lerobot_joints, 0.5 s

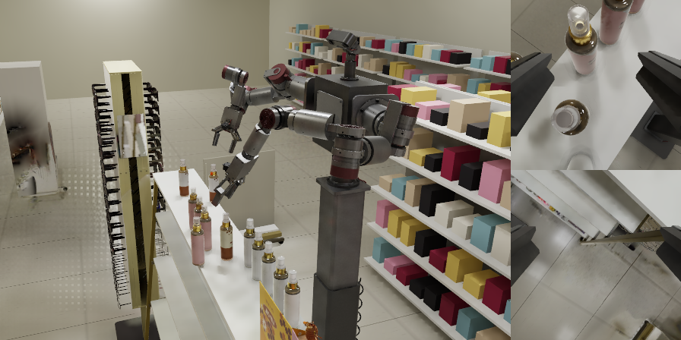R joints 136 -27 -86 -122 84 130 13, 323 -468 134, 32 1 -95, 60 -78 20, 82. L joints -15 42 8 -95 -97 57 -12, 527 223 195, 31 -42 -85, -79 -61 2, 60. Camera 942 1675 848, -32 -88 -34, -94 34 0
{"right_j1.pos": 136.4, "right_j2.pos": -27.1, "right_j3.pos": -86.4, "right_j4.pos": -121.9, "right_j5.pos": 83.5, "right_j6.pos": 130.2, "right_j7.pos": 12.6, "right_grip.pos": 100, "left_j1.pos": -14.6, "left_j2.pos": 41.9, "left_j3.pos": 7.7, "left_j4.pos": -95.0, "left_j5.pos": -96.8, "left_j6.pos": 57.4, "left_j7.pos": -11.9, "left_grip.pos": 72}

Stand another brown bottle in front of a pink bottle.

{"right_j1.pos": 136.4, "right_j2.pos": -27.1, "right_j3.pos": -86.4, "right_j4.pos": -121.9, "right_j5.pos": 83.5, "right_j6.pos": 130.2, "right_j7.pos": 12.6, "right_grip.pos": 100, "left_j1.pos": -18.6, "left_j2.pos": 70.0, "left_j3.pos": 21.3, "left_j4.pos": -86.6, "left_j5.pos": -100.1, "left_j6.pos": 33.6, "left_j7.pos": -17.3, "left_grip.pos": 73}
